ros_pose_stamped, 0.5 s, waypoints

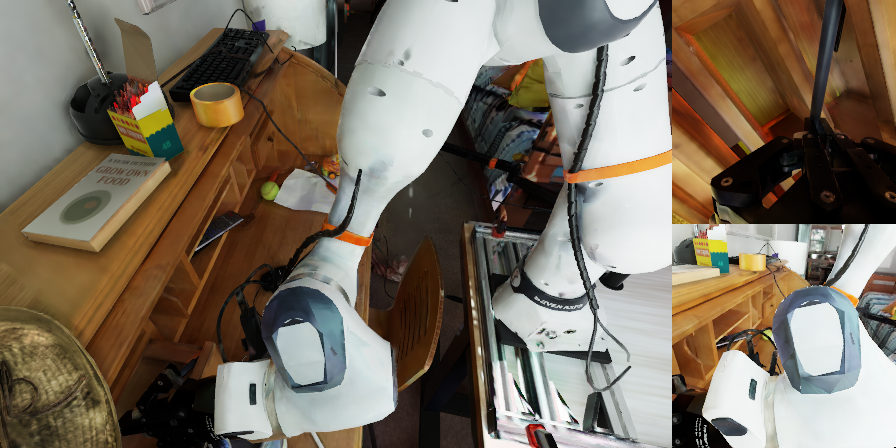R 608 389 441, 92 27 -29, -38 45 -81, 9. Camera 327 443 925, 15 -68 -72, -98 -21 0
pose: {position: {x: 0.6076, y: 0.3888, z: 0.4412}, orientation: {x: -0.482, y: 0.642, z: -0.211, w: 0.558}}
gripper: {position: 0.0090}

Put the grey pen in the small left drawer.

pose: {position: {x: 0.6294, y: 0.3937, z: 0.4213}, orientation: {x: -0.450, y: 0.725, z: -0.063, w: 0.518}}
gripper: {position: 0.0004}
